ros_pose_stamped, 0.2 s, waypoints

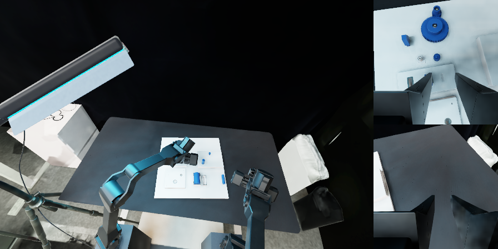R 279 -370 120, 68 -30 -67, -40 -91 0, 22. L 399 -13 73, 49 -6 -87, -10 -100 1, 32. Camera -44 -67 861, 66 4 -75, 7 -100 1
right_pose: {position: {x: 0.2795, y: -0.3698, z: 0.1202}, orientation: {x: 0.893, y: -0.189, z: 0.399, w: 0.082}}
right_gripper: {position: 0.0217}
left_pose: {position: {x: 0.3986, y: -0.0134, z: 0.0732}, orientation: {x: 0.966, y: -0.045, z: 0.255, w: 0.018}}
left_gripper: {position: 0.0318}

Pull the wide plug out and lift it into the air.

right_pose: {position: {x: 0.2792, y: -0.3697, z: 0.1203}, orientation: {x: 0.893, y: -0.189, z: 0.399, w: 0.082}}
right_gripper: {position: 0.0223}
left_pose: {position: {x: 0.3993, y: -0.0037, z: 0.0697}, orientation: {x: 0.967, y: -0.018, z: 0.255, w: 0.012}}
left_gripper: {position: 0.0320}
